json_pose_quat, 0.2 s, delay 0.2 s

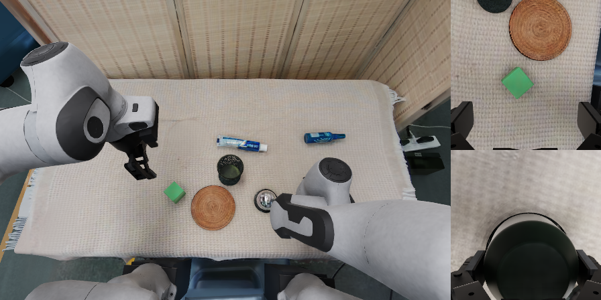R 256 -224 48, -15 -1 -99, -36 93 4, 69. L 330 206 295, -14 -22 -97, -97 -17 18, 85. Camera 133 3 876, 37 3 -93, 6 -100 -1
{"right": {"position": [0.256, -0.224, 0.048], "rotation": [0.073, 0.184, -0.980, -0.008], "gripper": 0.069}, "left": {"position": [0.330, 0.206, 0.295], "rotation": [0.129, 0.763, -0.633, 0.016], "gripper": 0.085}}

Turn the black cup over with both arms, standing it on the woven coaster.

{"right": {"position": [0.255, -0.223, 0.114], "rotation": [0.039, 0.215, -0.975, -0.037], "gripper": 0.029}, "left": {"position": [0.336, 0.161, 0.286], "rotation": [0.263, 0.803, -0.535, 0.015]}}
